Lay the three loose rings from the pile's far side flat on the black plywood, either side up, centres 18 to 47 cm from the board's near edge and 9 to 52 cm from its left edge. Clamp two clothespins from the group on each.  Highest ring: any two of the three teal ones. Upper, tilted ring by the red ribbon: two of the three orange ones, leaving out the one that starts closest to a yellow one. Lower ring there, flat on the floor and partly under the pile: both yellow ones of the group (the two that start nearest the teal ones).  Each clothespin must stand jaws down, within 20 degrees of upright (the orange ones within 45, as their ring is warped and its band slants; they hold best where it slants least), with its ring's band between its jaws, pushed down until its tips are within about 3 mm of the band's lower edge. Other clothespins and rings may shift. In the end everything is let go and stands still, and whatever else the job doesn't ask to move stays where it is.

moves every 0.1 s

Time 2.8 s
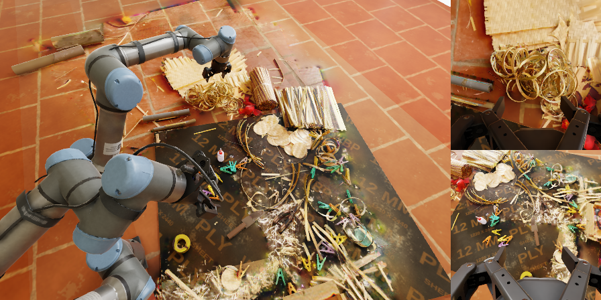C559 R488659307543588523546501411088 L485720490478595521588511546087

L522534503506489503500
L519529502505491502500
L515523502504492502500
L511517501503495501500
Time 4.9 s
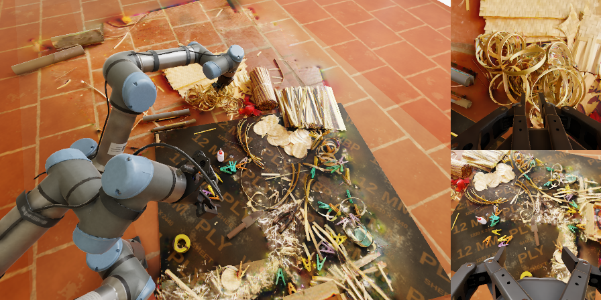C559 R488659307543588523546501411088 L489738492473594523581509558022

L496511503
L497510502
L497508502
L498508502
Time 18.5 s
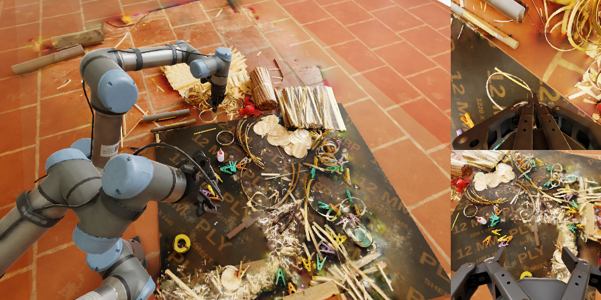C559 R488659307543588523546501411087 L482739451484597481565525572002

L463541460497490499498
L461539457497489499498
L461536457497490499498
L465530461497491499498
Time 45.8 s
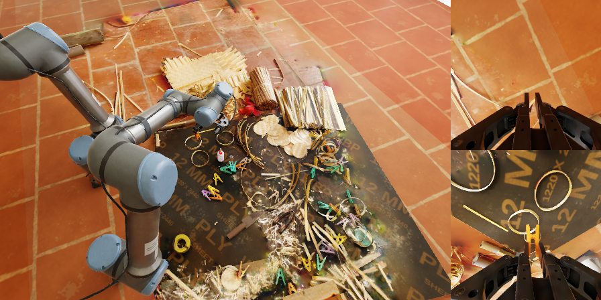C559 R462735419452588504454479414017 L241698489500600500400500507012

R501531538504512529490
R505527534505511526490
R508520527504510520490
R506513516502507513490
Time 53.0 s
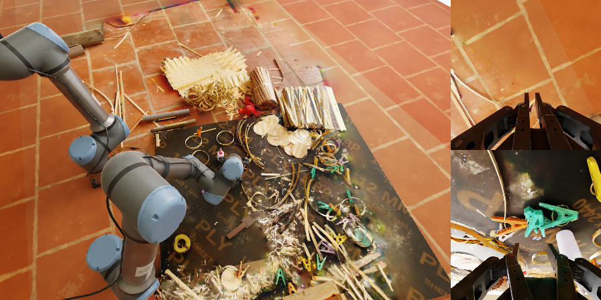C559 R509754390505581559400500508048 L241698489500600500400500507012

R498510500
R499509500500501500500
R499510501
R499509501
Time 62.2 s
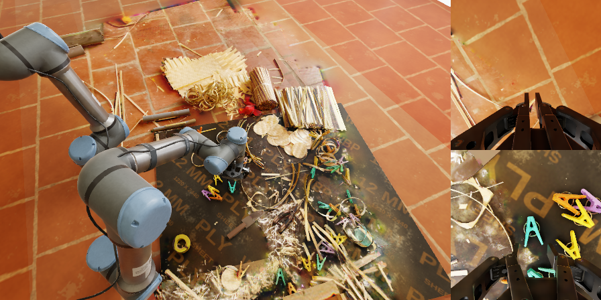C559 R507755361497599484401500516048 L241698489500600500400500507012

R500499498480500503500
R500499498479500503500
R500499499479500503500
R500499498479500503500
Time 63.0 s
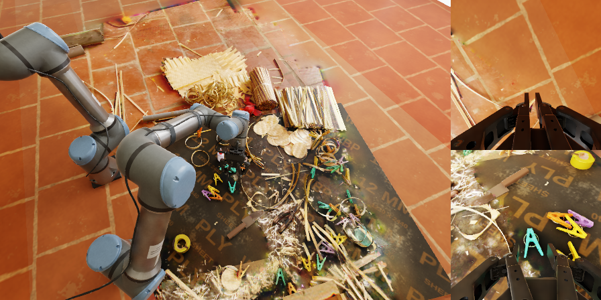C559 R507754359490576436401500516048 L241698489500600500400500507012

R500499499487500502500
R500500500495500501500
hold
hold
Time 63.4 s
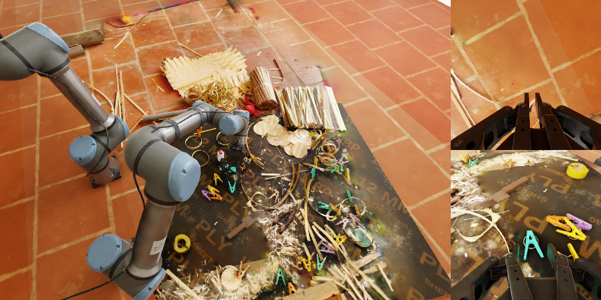C559 R507755359489570430401500516048 L241698489500600500400500507012

hold
hold
hold
R500498500
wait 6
R500506499500496500500
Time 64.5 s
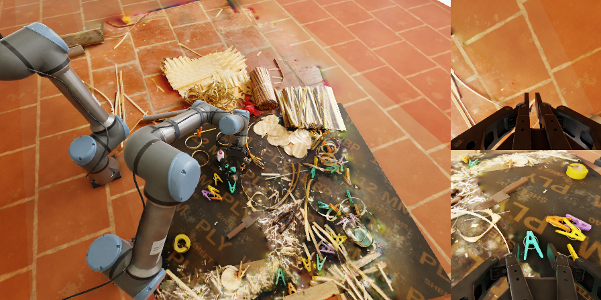C559 R507754359489571430401500515048 L241698489500600500400500507012

R500512498500493500500
R499511498500494500500
R499509499500496500500
R499508499500496500500
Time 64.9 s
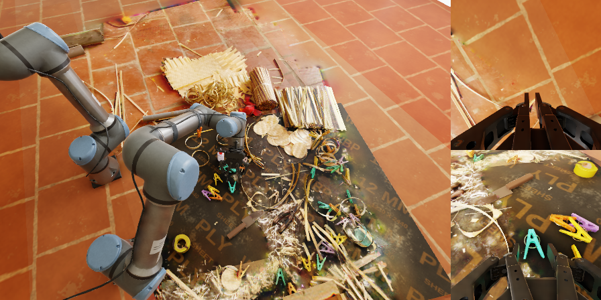C559 R507758359493571430400499509048 L241698489500600500400500507012

R499509498500494500500
R499508498500495500500
R499507499500496500500
R499507500500497500500
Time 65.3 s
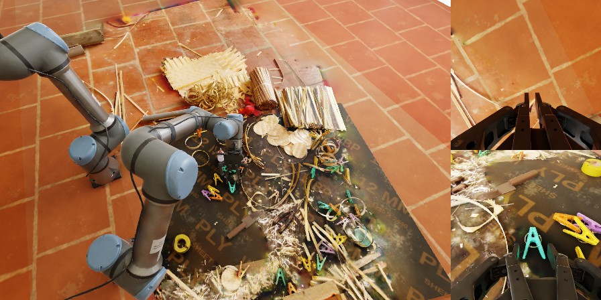C559 R507761358497571430400499503048 L241698489500600500400500507012

R499505500499498500460
R499502500499499500460
R500501500499500500460
R500501500500500500469
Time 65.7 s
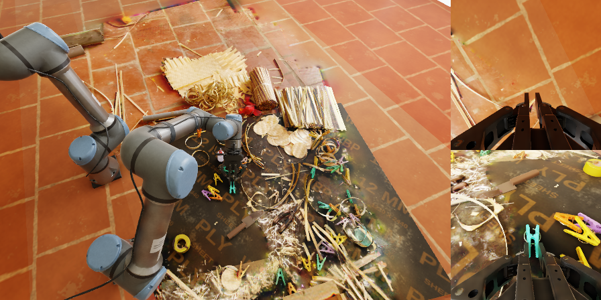C559 R507761358498571429400499502017 L241698489500600500400500507012

R500501500500500500483
R499502499500500500483
R499501499500500500483
hold
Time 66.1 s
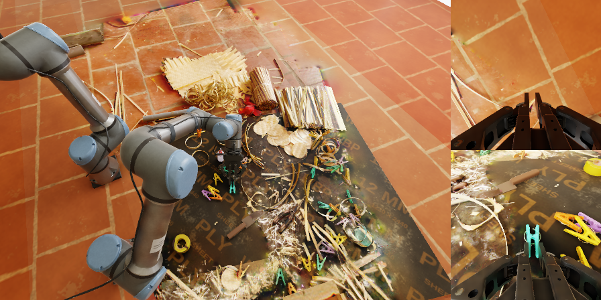C559 R507761358499571429400500502017 L241698489500600500400500507012

hold
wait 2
R499485503501498502490
R499468505502496503490
R499466513506492508490
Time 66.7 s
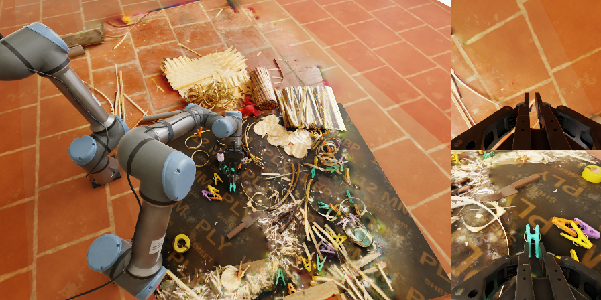C559 R507755359499572431400497498017 L241698489500600500400500507012

R498478517509489511490
R498487521511487514490
R499487520511487513490
R499487521511487514490
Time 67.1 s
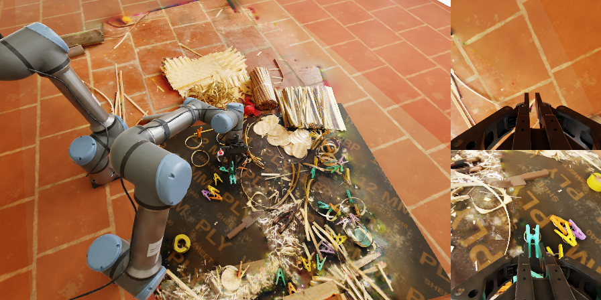C559 R506749366496580440403482481017 L241698489500600500400500507012

R498487521511487514490
R498487521511487514490
R498487520511487513490
R498486520511487513490
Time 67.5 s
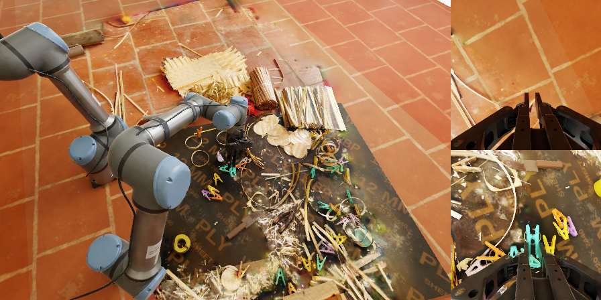C559 R505744374491587451413469462017 L241698489500600500400500507012

R498486521511487514490
R498486521511487514490
R498487521510487514490
R498488520510487514490
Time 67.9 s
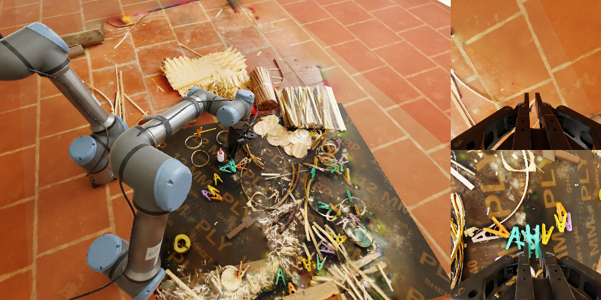C559 R504739382482591462427462444017 L241698489500600500400500507012

R498488520510487514490
R498489520511487514490
R498489520511487513490
R498488520511487514490
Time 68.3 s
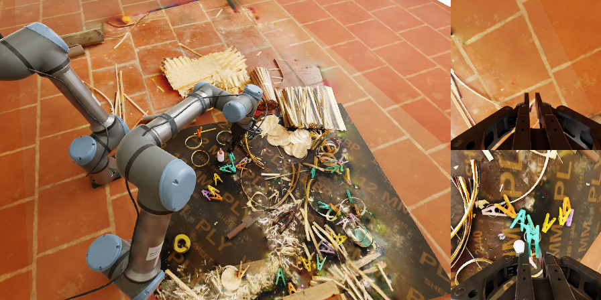C559 R504734389472591471444460427017 L241698489500600500400500507012

R498488520510487514490
R499493513506492509490
R499498505502497503490
hold
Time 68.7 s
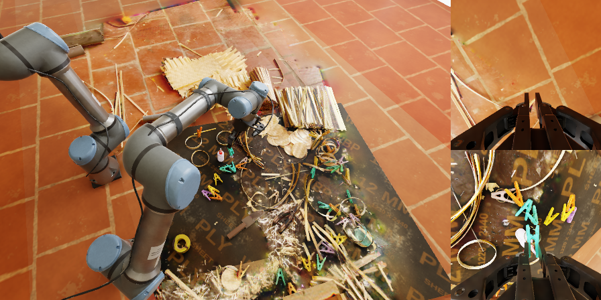C559 R503732393466590474455460420017 L241698489500600500400500507012

hold
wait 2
R500501502501499501490
R500503507502495505490
R499506514505490510490
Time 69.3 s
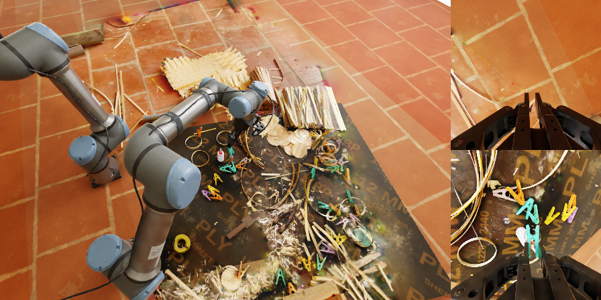C559 R503732394465590475457461419017 L241698489500600500400500507012

R499510520507486514490
R498513525509484517490
R498516528511482519490
R497518529513482520490
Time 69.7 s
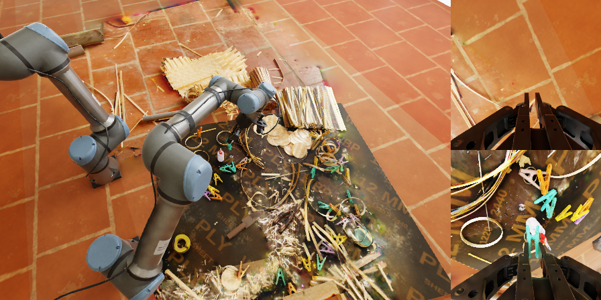C559 R502736404450583477486466407017 L241698489500600500400500507012

R497519527515482520490
R497518525516484520490
R497517522516486518490
R498516518514489515490
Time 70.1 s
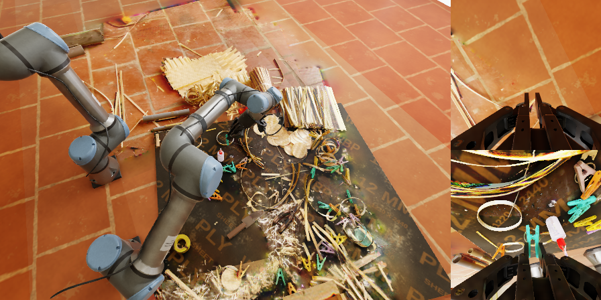C559 R501742414435574481511485402017 L241698489500600500400500507012

R498513514511492511490
R499509508507495507490
R499505503503498503490
R500502500
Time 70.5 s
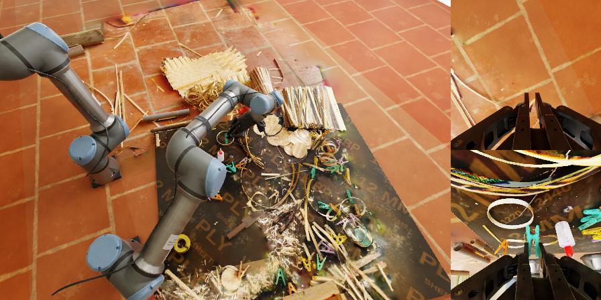C559 R501744416431570483518495402017 L241698489500600500400500507012

hold
hold
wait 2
R500507499500502500490
R500512499500503500490
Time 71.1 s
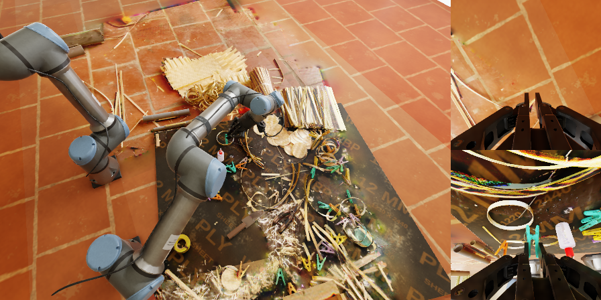C559 R501746416431570484517494402017 L241698489500600500400500507012

R500513498500504500490
R500509499500503500490
R500507499
R500505500501502500490
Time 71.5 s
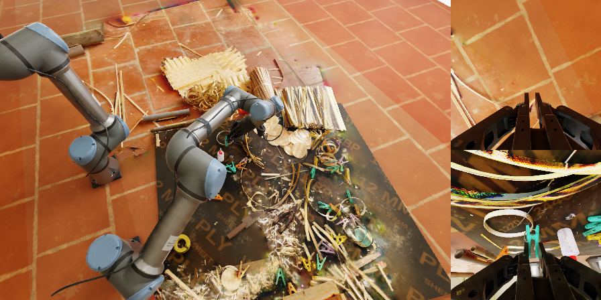C559 R501750416430570486514494401017 L241698489500600500400500507012

R500504499
R499504499501502500490
R500502500500501500514
R500501500500501500507
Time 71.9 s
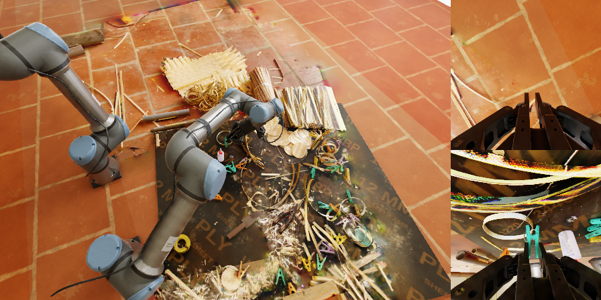C559 R500751416430570488512495401021 L241698489500600500400500507012

R500502500500500500511
R500504500
R500503500500500500505
R500504500
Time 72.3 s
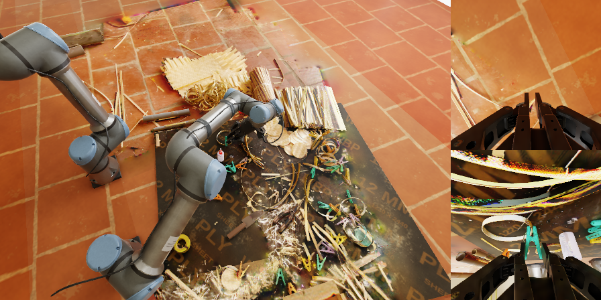C559 R500753416430570488511495401030 L241698489500600500400500507012

R500503500500500500528
R500502500500500500525
R500501500500500500524
R500501500500500500512
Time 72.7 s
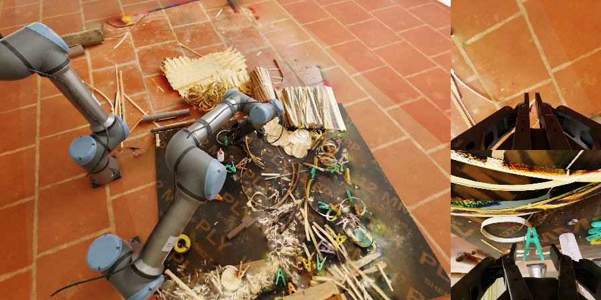C559 R500753416430570488511495401056 L241698489500600500400500507012

hold
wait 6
R499481498501499500500
R499462496502498499500
R499461491507494496500
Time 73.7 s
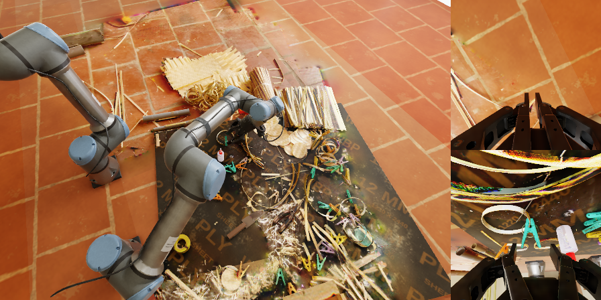C559 R500746415430571488513496401056 L241698489500600500400500507012

R499474488511490493500
R497485484515487492500
R496485484515486492500
R496485483515487492500
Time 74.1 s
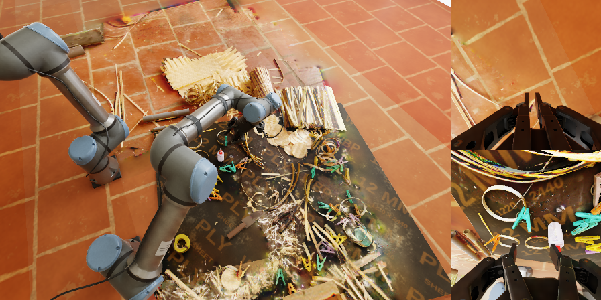C559 R499740409439579491528511405056 L241698489500600500400500507012

R497486484514487491500
R497486484515487491500
R497486484515486491500
R496485483515487492492
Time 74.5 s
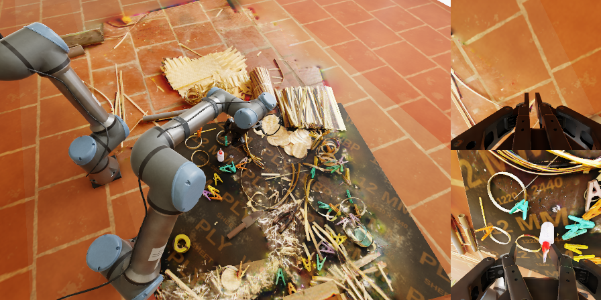C559 R498736403449586497546524414056 L241698489500600500400500507012

R497485483514487492492
R497486483514487492492
R498486483514487492500
R497486483515487492500
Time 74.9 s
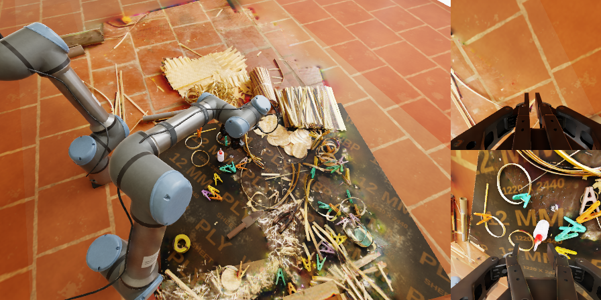C559 R497732397457590504560532426048 L241698489500600500400500507012

R497485483515487492500
R497486483515487491500
R497486483514487491500
R497486483514487491500
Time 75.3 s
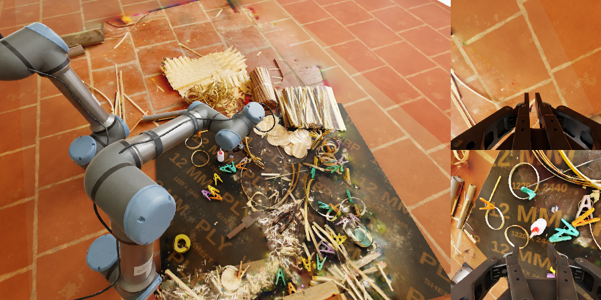C559 R496728390466593516576537446048 L241698489500600500400500507012

R497485483514487492500
R497485483515487492500
R497486484515487492500
R498490490509491495500
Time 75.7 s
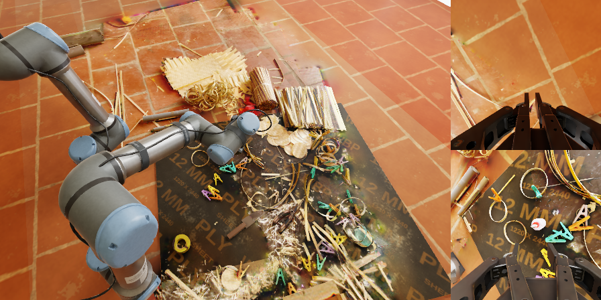C559 R495723384472592527587536466048 L241698489500600500400500507012

R499495496504496498500
R500498500
hold
hold
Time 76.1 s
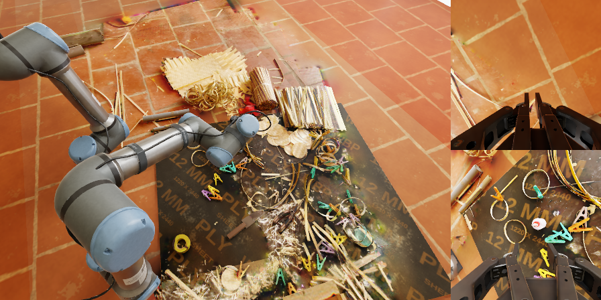C559 R494723384472592528588536468048 L241698489500600500400500507012

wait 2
R501502500501499499500
R502511498505496499500
R504524495510491497500
R505536490514487496500
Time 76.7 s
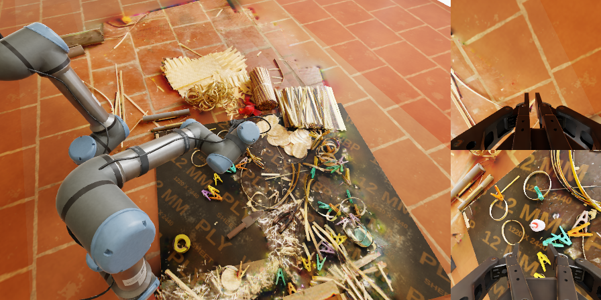C559 R495728383473590534591536477048 L241698489500600500400500507012

R504542485517484494500
R502545480520482492500
R498544476522480490500
R494540472523481488500
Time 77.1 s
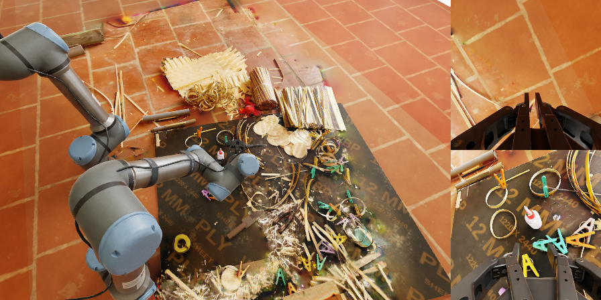C559 R496741377473584548596529504048 L241698489500600500400500507012

R490534470522482487500
R487527470520484486500
R486520474517486487500
R487514479513490489500
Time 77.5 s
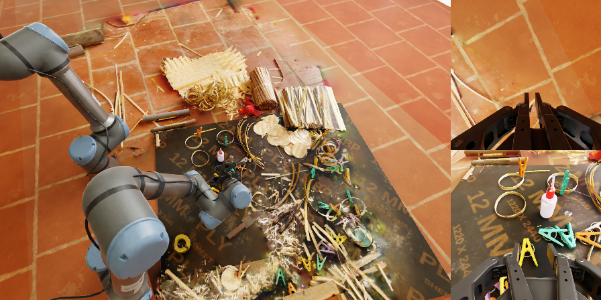C559 R491752365475573564595506531048 L241698489500600500400500507012

R491508486508494493500
R496504493503497497500
R499501498
hold
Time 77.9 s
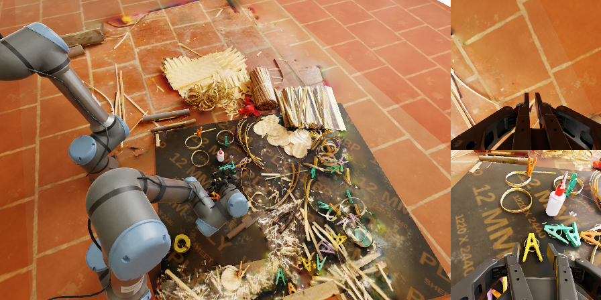C559 R490753363475571566594500535048 L241698489500600500400500507012

hold
hold
R500507501
R500513502500499500500
R499512501
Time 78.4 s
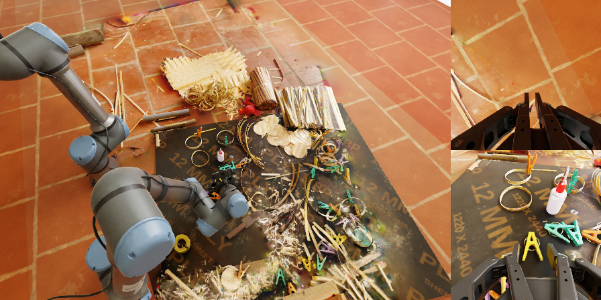C559 R490756363475571566593500536048 L241698489500600500400500507012

R499509501500498500500
R499509501
R500510502500498500500
R500509501
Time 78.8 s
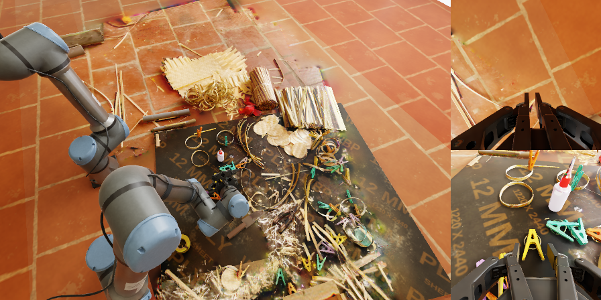C559 R490759363474571566593500537048 L241698489500600500400500507012

R500507501
R499507501500499500500
R499504501500499500460
R499502501500499500460
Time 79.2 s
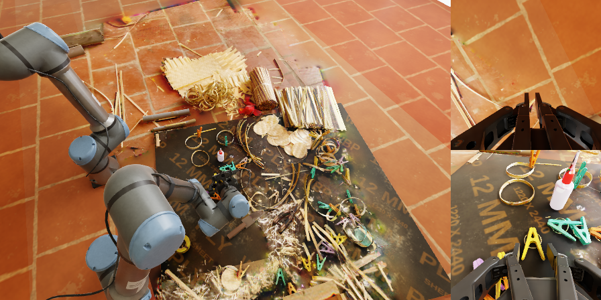C559 R490761363473571565592500538039 L241698489500600500400500507012

R500500500500500500460
R500500500500500500469
R500501500500500500483
R500501500500500500483
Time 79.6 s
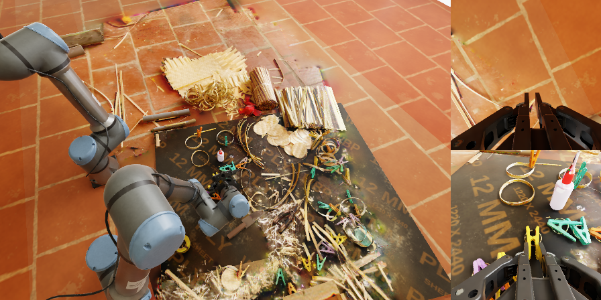C559 R490761364473571565592500538018 L241698489500600500400500507012

R500500500500500500483
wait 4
R499481502498500499490
R498462504496499498490
R496453511490499494490
R494459515485498491490
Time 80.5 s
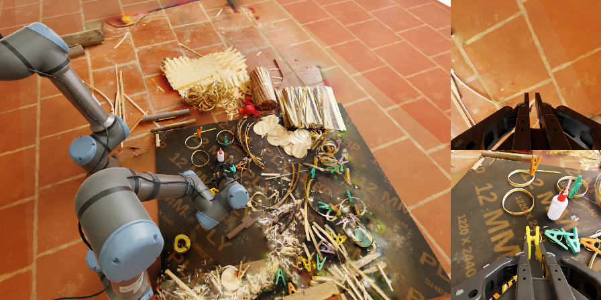C559 R489750366475577559592499539018 L241698489500600500400500507012

R492463518482498489490
R493463518483497489490
R493463518483498490490
R493463519482498490490
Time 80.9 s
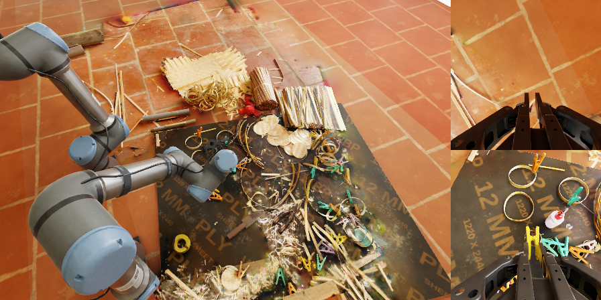C559 R486736372485591539590497543018 L241698489500600500400500507012

R493463518482498489490
R493463518482497489490
R493463518483498489490
R493463518483498490490
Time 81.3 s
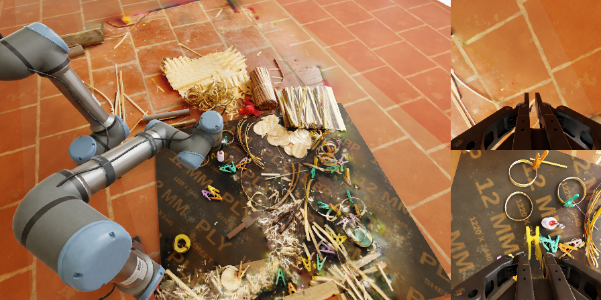C559 R484725378496598518589495546018 L241698489500600500400500507012

R495476512489499493490
R498489505496499497490
hold
hold
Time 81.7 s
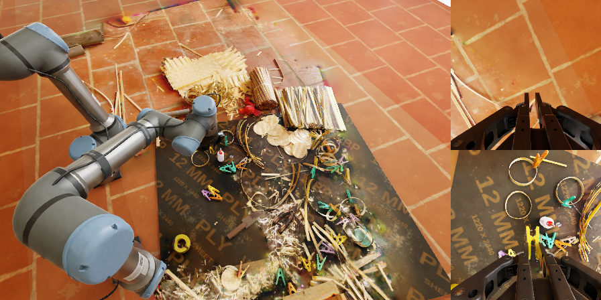C559 R483719381501600509588494548018 L241698489500600500400500507012

hold
hold
R499504502497500500490
R498516508489501499490
R495531516479501496490
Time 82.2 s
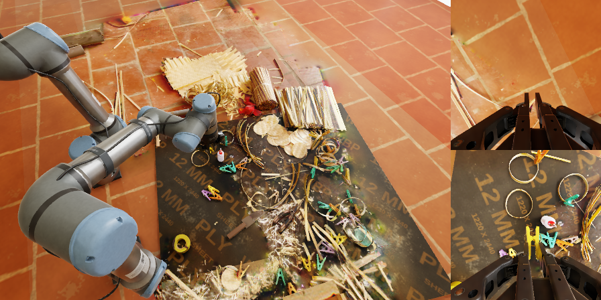C559 R482722382502600501588498547018 L241698489500600500400500507012

R493542522470501491490
R490545526466498486490
R488543530464496481490
R485538533467492479490
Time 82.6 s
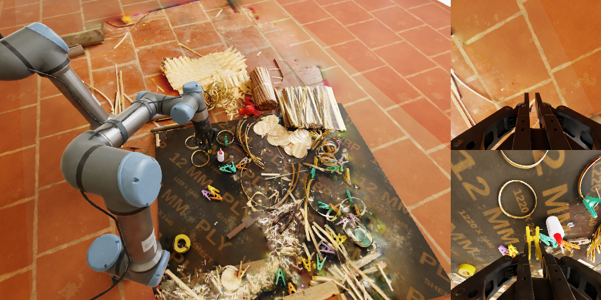C559 R479737392520589460587502550018 L241698489500600500400500507012

R485531534472491479490
R486523530479490482490
R491514521487493488490
R495507510494496494490
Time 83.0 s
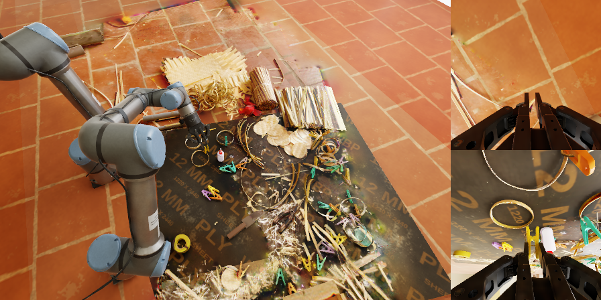C559 R475745401542571443581499558018 L241698489500600500400500507012

R499502503
hold
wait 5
R500506500
R500512500
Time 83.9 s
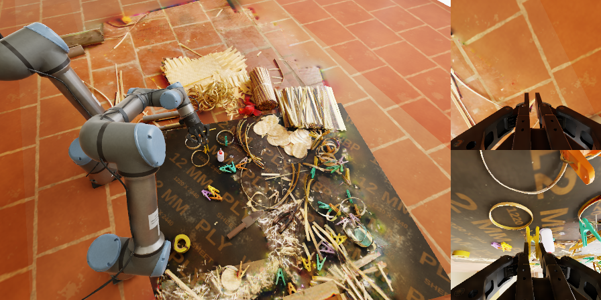C559 R475746402543570443581498559018 L241698489500600500400500507012

R500514499
R500512499501499499490
R500509499
R500508499
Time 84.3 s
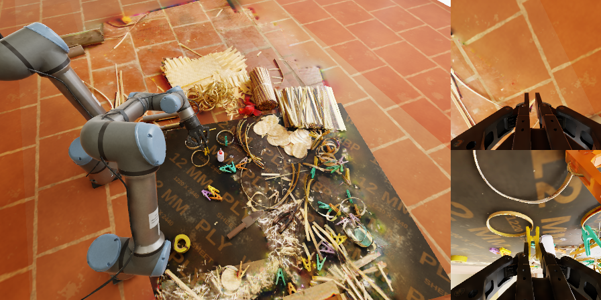C559 R475750401544570444580497559018 L241698489500600500400500507012

R500505500
R500506499
R500504500500500500514
R500503499500500500507
